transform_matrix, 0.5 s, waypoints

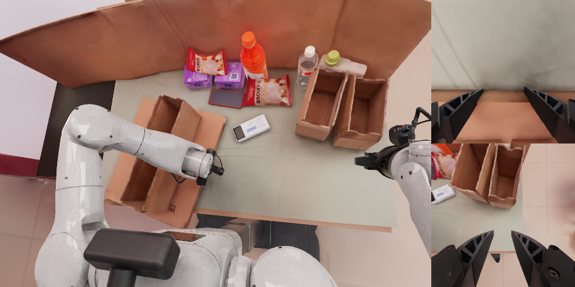R 257 -428 295, 26 -1 -97, 0 -100 0, 33. L 257 111 20, 4 13 -99, -97 26 0, 89. Camera 146 -202 978, 22 28 -93, 6 -96 -28
right matrix: 0.967 -0.004 0.257 0.257 -0.003 -1.000 -0.006 -0.428 0.257 0.005 -0.967 0.295; gripper: 0.033
left matrix: -0.259 -0.965 0.036 0.257 -0.957 0.261 0.130 0.111 -0.135 -0.001 -0.991 0.020; gripper: 0.089

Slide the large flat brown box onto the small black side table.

right matrix: 0.967 -0.004 0.256 0.257 -0.003 -1.000 -0.007 -0.428 0.256 0.006 -0.967 0.295; gripper: 0.034
left matrix: -0.208 -0.977 0.048 0.294 -0.950 0.214 0.226 0.217 -0.231 0.002 -0.973 0.020
